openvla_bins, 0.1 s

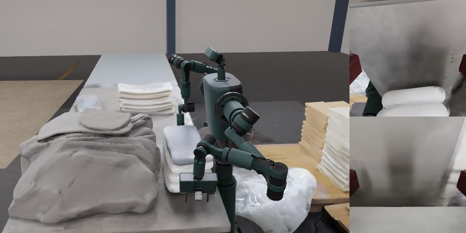R 46 222 2123, 5 98 19, 99 -7 9, 85. L 95 357 1459, -1 78 62, -100 0 -2, 85. Camera 971, 0 -94 -34

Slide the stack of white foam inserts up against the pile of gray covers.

128 128 127 128 128 128 255 128 130 129 128 127 128 254
